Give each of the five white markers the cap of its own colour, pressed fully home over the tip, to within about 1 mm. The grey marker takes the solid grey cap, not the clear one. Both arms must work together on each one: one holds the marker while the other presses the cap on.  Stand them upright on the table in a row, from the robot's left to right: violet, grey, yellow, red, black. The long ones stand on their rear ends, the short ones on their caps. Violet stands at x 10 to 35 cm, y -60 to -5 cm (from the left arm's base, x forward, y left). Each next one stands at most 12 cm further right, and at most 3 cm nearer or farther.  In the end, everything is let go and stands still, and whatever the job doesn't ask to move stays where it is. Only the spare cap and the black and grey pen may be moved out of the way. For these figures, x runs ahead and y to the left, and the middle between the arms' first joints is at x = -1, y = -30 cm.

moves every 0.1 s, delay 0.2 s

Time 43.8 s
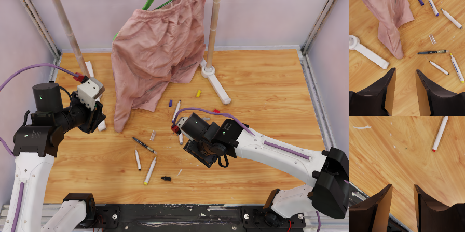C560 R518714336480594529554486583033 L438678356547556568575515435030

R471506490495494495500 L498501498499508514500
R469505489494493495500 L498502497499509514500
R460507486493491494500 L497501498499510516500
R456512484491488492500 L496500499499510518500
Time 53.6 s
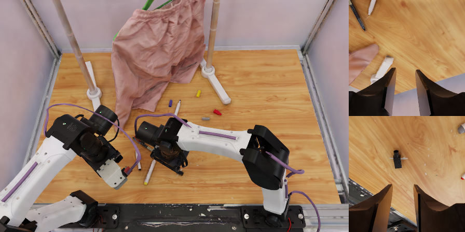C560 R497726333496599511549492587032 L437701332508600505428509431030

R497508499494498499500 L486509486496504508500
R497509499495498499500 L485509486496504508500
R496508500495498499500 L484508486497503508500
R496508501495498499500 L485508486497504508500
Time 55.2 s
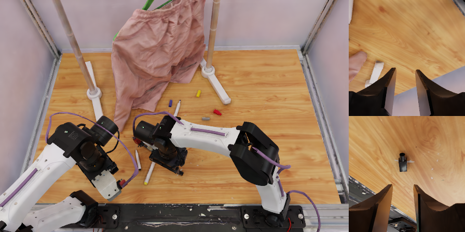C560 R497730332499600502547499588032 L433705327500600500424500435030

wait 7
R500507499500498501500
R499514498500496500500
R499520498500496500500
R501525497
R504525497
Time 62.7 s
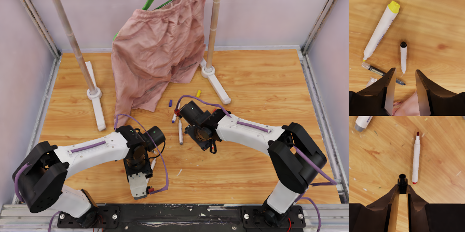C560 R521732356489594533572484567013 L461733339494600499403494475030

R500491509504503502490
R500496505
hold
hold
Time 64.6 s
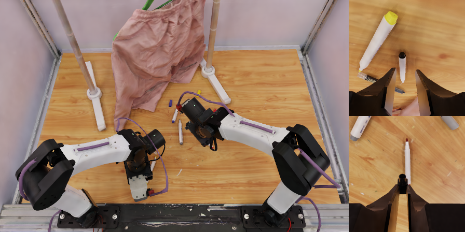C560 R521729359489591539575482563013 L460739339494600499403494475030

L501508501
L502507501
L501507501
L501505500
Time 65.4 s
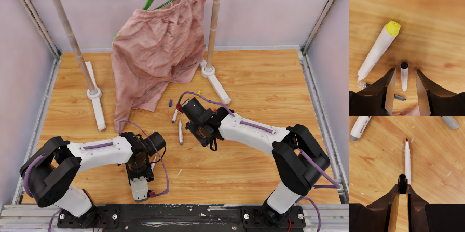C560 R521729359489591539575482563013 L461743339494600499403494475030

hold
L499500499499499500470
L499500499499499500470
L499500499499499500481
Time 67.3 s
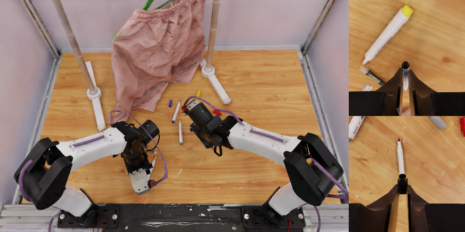C560 R524727360484583553578477559012 L462736340510598486408504461008

R505484513524504508490 L531470509485488479493
R505483513524505508490 L532471509484487479493
R505482513524506509490 L536469510484487479493
R505481514524506509490 L538467512484486479493
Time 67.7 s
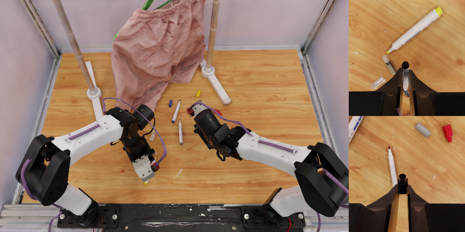C560 R526725361481572567581473552012 L469728344531592476416515448008

R505481514523507510490 L541465513485486479493
R505480513523507510490 L542464514485486479493
R503482510519506509490 L532471511488489484493
R503481510518506509490 L532471512488489484493
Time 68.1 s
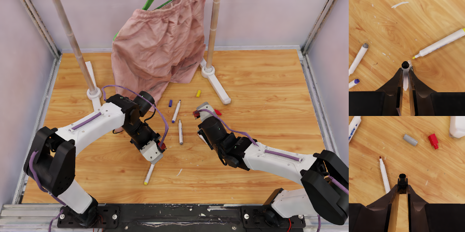C560 R528724364481559578585470544013 L480721348551581470427522435008

R504481509518506509490 L534470514488488483493
R505483507516505508490 L531472515490490485493
R506483506516506509490 L535469519491489483493
R506481506517506510490 L538467521491488482493
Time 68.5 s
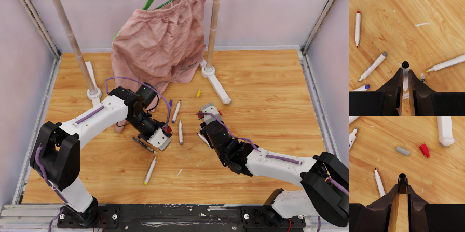C560 R528722366481548586588470536013 L488716350563570466437521426008

R505482505516506509490 L535469520493489483493
R506482504516506510490 L538466523493489482493
R505481505517507510490 L541464524492489481493
R506484504515507509490 L539466522494490482493
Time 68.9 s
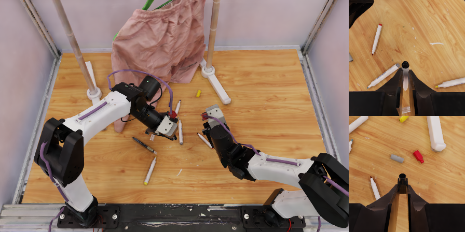C560 R529719368482537591591472530013 L495711353573559467447519417008

R506485503515507510490 L541463523494490481493
R507485502515508511490 L543460523493489480493
R507487501513507509490 L537465519495492483493
R507486501513507510490 L539464518495492482493
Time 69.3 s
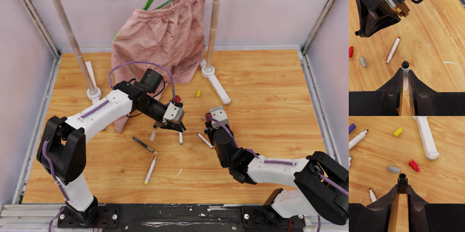C560 R530716369484525595595477522013 L503705359584547472461516409008

R507483501515508512490 L539465518494492482493
R508483500516509513490 L542463520492490481493
R508483499516510514490 L544461521492490480493
R508479498516510515490 L542460520492489480493
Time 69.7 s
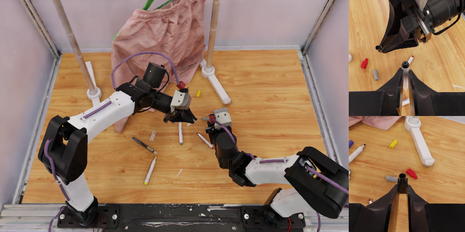C560 R530715371488515598597482514013 L513698363592533478472512405008

R509478497515509515490 L537460519494490480493
R509480496513508514490 L532462517496490482493
R509484495510506511490 L524467516500491485493
R508481495508505509490 L526465518499488484493
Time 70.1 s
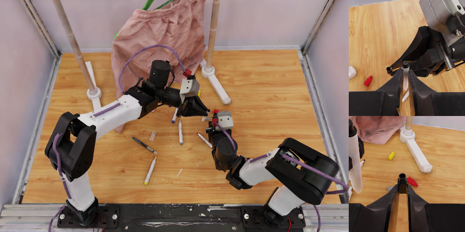C560 R530711371495503600599492506013 L523692367597518482481503402008

R507478494506504507490 L530462521497486483493
R507482494505503505490 L525468519498487485493
R505485494504502504490 L518473516501490488493
R502490495503500503490 L510474512504492490493
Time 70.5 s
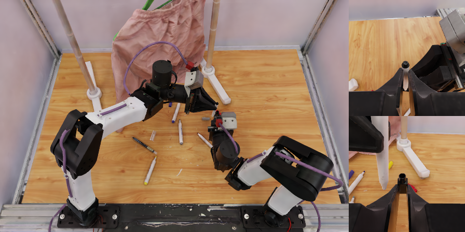C560 R532707371500497600600497500013 L529688370599508489489497401008

R500492496503499502490 L508475508506494492493
R500492496503499502490 L507477507507495493493
R500492496503499502490 L506480508507495493493
R500493496502499503490 L504481508507496494493
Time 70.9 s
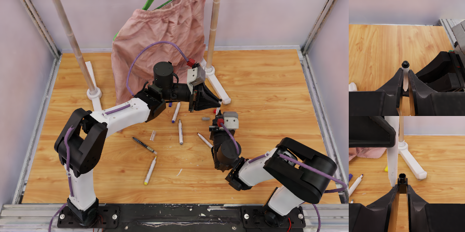C560 R533707371501497600600498499013 L531687371600505492492494400008

R501495497 L503483506506497495493
R502499497 L502487504505498496493
R502504498 L501490503504499498493
R501505499 L500492504503499498493
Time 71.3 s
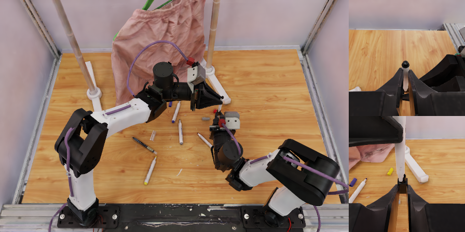C560 R532704371501494600600501499013 L532684372600501494494498400008

R500504499 L499495503
R500503500 L498499501
R500502500 L498502500
R500502500 L498502499
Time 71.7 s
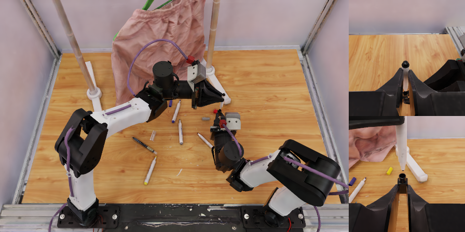C560 R533704370501494600600500499013 L533681373600499495495501400008

R500502500 L499502498
L499502498
L499502499
L499502499
L499502499
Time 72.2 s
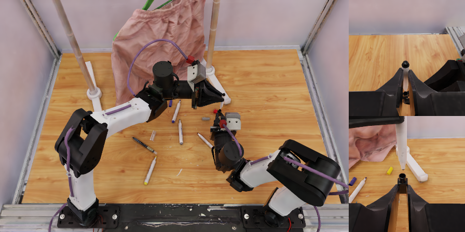C560 R533704370500495600600501500013 L533681373600499495495501400008

L500502498
L500502498
R501497500498500500490 L500502499
R502492500497501501490 L499502499
R502491501 L499502499
R501491501 L500502499
R500496503 L500502499
R499497504 L499502499
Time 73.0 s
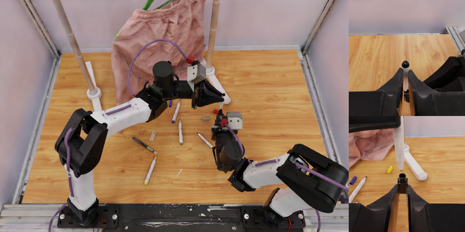C560 R533703369500497600600501500013 L533682373600499495495501400008

R499495504
R499493504
R499492504
R500493503
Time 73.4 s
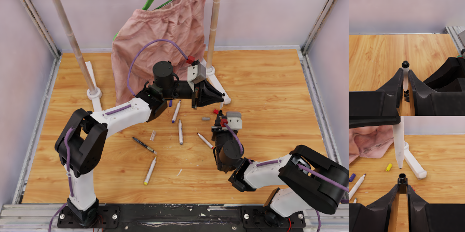C560 R533704369500498600600500500013 L533682373600499495495501400008

R500496502
R501498500
hold
hold
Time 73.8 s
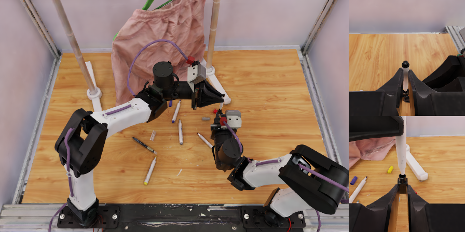C560 R533703370501498600600501499013 L533682373600500495495500400008

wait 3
R499497499
R498496498500500501490
R498495498
R499495499
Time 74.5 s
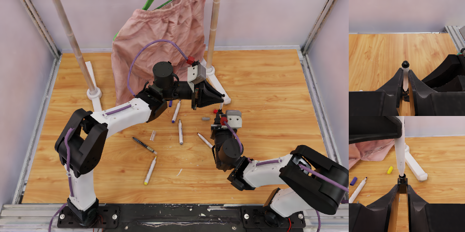C560 R533702370501497600600502499013 L533682372600500495495500400008

R498495499
R498496499
R498497499
R498497499
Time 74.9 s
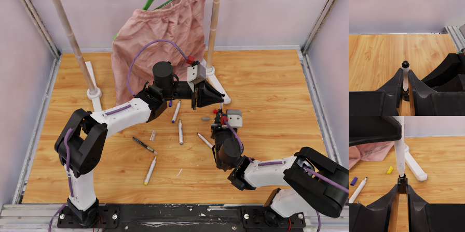C560 R533702370501498600600501499013 L533682372600500495495501400008

R499497499
R499498500
hold
hold
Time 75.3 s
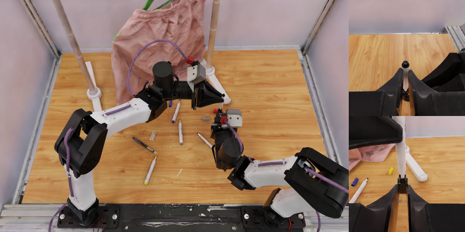C560 R533701370501497600600502499013 L533682372600500495495501400008

hold
R500497500501500500490
R500492500502500501490
R500489500
R500487500
R500485500
R500483500
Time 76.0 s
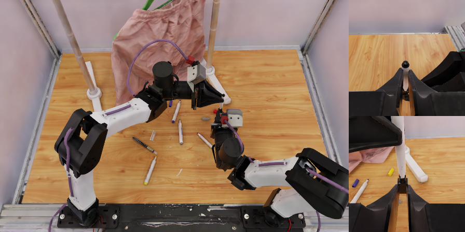C560 R533700370501497600600502499013 L533682372600499494494501400008

R500484500 L501502501
R499486501503500502490 L501503502
R499487501503500502490 L501504502
R499488501503500502490 L500504502
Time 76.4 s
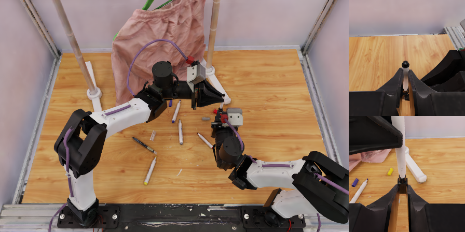C560 R533699369501498600600501499012 L533681372600499494494502400008

R499488501503500502490 L501504502
R499488501503500502490 L501504501
R499488501503500503490 L501504501
R499489501503500503490 L500504501
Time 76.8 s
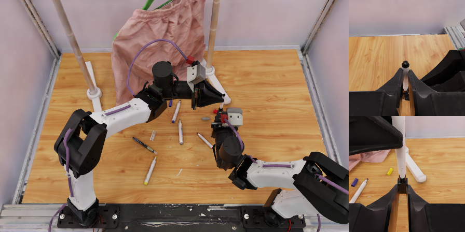C560 R533699369501498600600500499012 L533681372600499494494502400008

R499490501503500503490 L500504501
R499493501502500502490 L500504501
R500494501502500502490 L500504500
R500494501502500503490 L500504500
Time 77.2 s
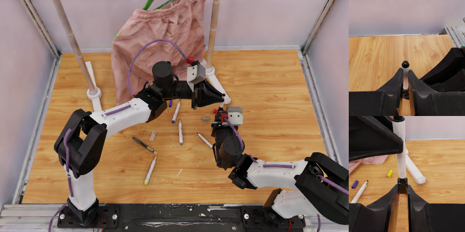C560 R533697370502498600600500498012 L533681372600499494494502400008

R499495501502500503490 L500504500
R499495501502500503490 L500504500
R500495500502500502490 L500504500
R499495500502500502490 L500504500
R499496500 L500504500
R499496500 L500505500
R499497500 L500505500
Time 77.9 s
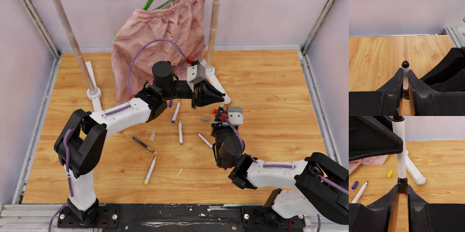C560 R533697370502497600600501498012 L533680372600498494494503400008

R499498500 L500505500
R499498500 L500505500
R499498500 L500505500
R499499500 L500506501
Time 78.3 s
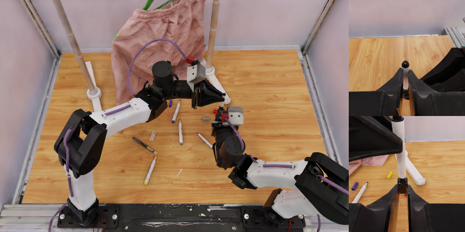C560 R533696370502496600600501498012 L533680372600498494494503400008

R499499500 L500506501
L500506501
L500507501
L500507501
L499508501
R499500500500499500523 L499508501
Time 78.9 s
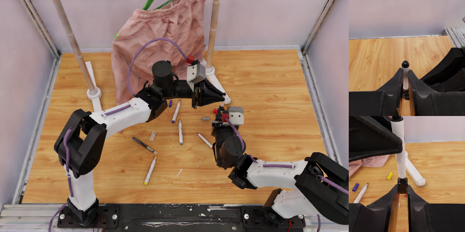C560 R533696370503496600600502498012 L533679372600498493493504400008

R499500500500499500523 L499508500
R499501500500499500521 L499508500
R500517499494499493500 L500495501
R501524499492499491500 L500488500505500497493
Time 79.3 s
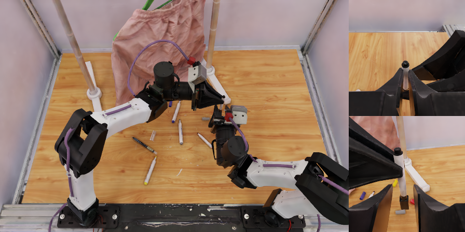C560 R533690370503489599599511498034 L533685372600502495495497400008

R501524499492499491500 L500488500505501497493
R501524499492500490500 L500488499504501497493
R501524499492500490500 L501488499504501497493
R502523499492500490500 L501488499504501497493
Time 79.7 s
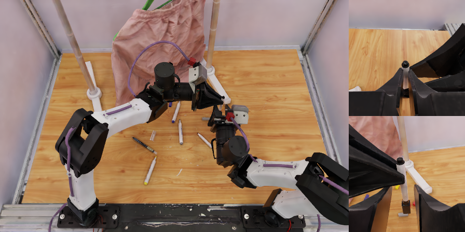C560 R532690370502489599599512499034 L533685372600502495495497400008

R503521484493501491500 L500489499504501497493
R503518468494501492500 L500488499504501497493
R504512469496501495500 L500489499504501497493
R516493480498504496500 L509495503503501497493
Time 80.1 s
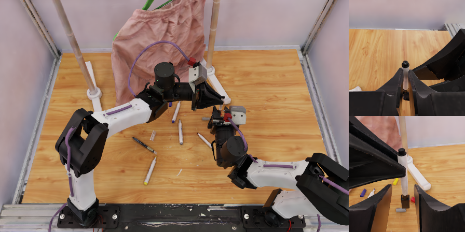C560 R531694367499494600600506501034 L533684372600502495495498400008

R530481493498507496500 L517501507502501498493
R528486497498507495500 L516503507
R529483499497506494495 L521516511
R525484501496504492495 L525526509499499500493
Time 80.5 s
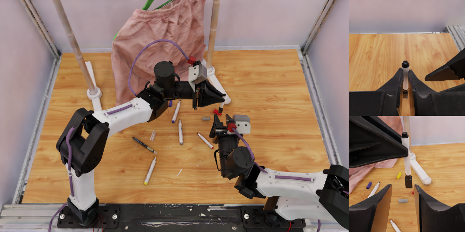C560 R535687361499491600599511502034 L535682375600499495495502400008

R520489502495503490500 L524522508
R521477502497502494500 L526523506499495500493
R519474502497500494500 L526519506499490499493
R519476504496500493500 L525512507500488498493
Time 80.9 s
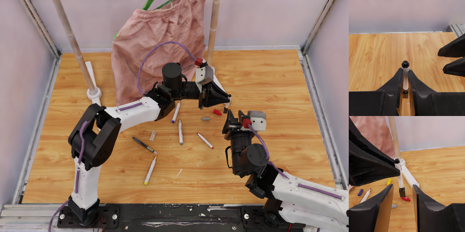C560 R543681360503490600599510498030 L540690376600500493493500400008

R521474504496499493500 L528515507500487498493
R520473503496497493500 L530518507499486499493
R520471503496497493500 L530519509499485499493
R519469504495495493500 L532519508499485499493
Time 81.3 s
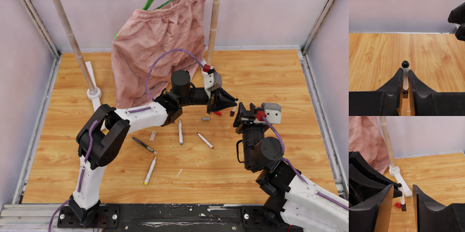C560 R551671361504490599600508497030 L547694376600499501501502400008

R517470505494493492500 L533516507500485499493
R516470505494493492500 L532514508500486499493
R508467507494489491500 L535515506500485498493
R498466510493486490500 L538517505500485498493
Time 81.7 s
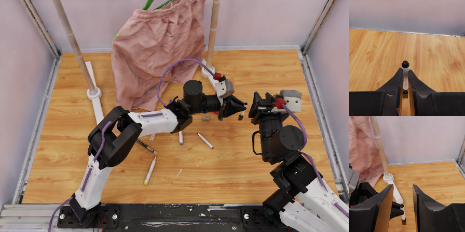C560 R560659363503490599600504497030 L556700375599500511511501401008

R492476511493487491500 L530515505500487499493
R476497512492488491500 L528515504500488499493
R463517511491489491500 L526513504500488499493
R456522510493490491500 L528512505500487498493
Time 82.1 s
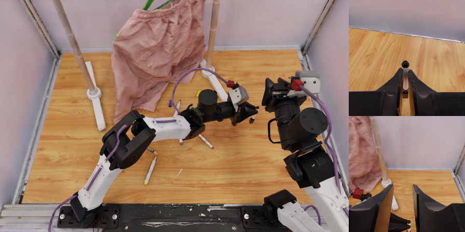C560 R561648365494492600600499506030 L566705374598500520520501402008

R460523510495494492500 L530517501500487499493
R467524510497499493500 L530520497499487500493
R471524510499502494500 L528520497499487500493
R472522509499503495500 L523520497499486500493
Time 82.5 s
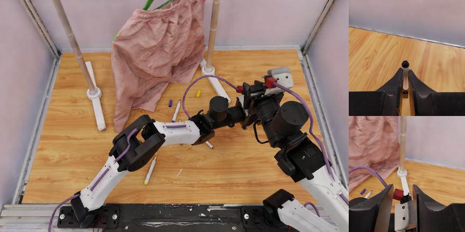C560 R545656366477501597597493523030 L574708374596498528528501404008

R476518509500504496500 L517521498499486500493
R481514508501504497500 L512522499499486501493
R486511507502504498500 L509519500499487500493
R494507507502505499500 L506512502500490499493
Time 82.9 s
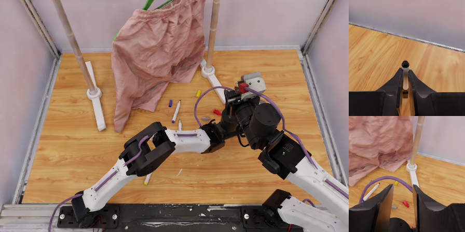C560 R533664367473507596596489527030 L580714371593499537537501407008

R496503505502504499500 L503508503500492499493
R496502504502504499500 L502506504500494498493
R494505503501503498500 L502506503501495498493
R494507503500502497500 L503508501501496498493
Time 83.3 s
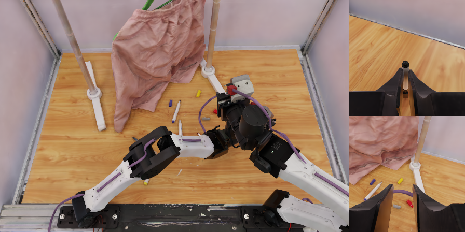C560 R530667368473507596595488528030 L581717371591500542542501409008

R495507504500502497500 L503510500500497499493
R496506504500503497500 L503509499500497499493
R495506503500502497500 L503508498500497498493
R496506503500502498500 L503507498500497498493
